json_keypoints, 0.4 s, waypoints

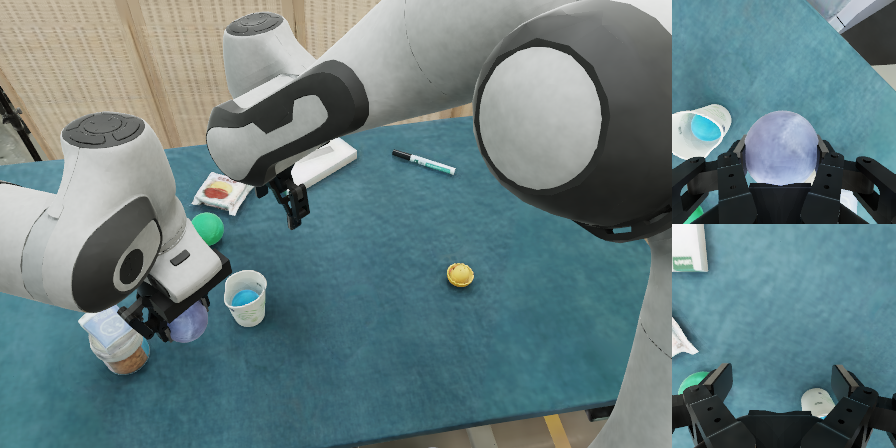R 546 53 139, 1 0 -100, -80 -60 -1, 85. L 337 178 152, -1 1 -100, -72 69 1, 50. Camera -29 -12 771, 65 -4 -76, -6 -100 0
{"right": {"points": [544.9, 53.1, 258.6, 587.7, 85.0, 139.0, 504.1, 21.6, 138.2]}, "left": {"points": [338.8, 176.6, 271.7, 312.1, 202.3, 152.3, 362.8, 153.4, 151.2]}}

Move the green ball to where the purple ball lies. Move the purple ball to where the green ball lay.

{"right": {"points": [542.6, 50.3, 261.0, 584.7, 82.7, 141.2, 501.2, 19.1, 140.7]}, "left": {"points": [261.1, 70.8, 214.2, 248.8, 82.2, 94.4, 270.6, 61.3, 94.0]}}
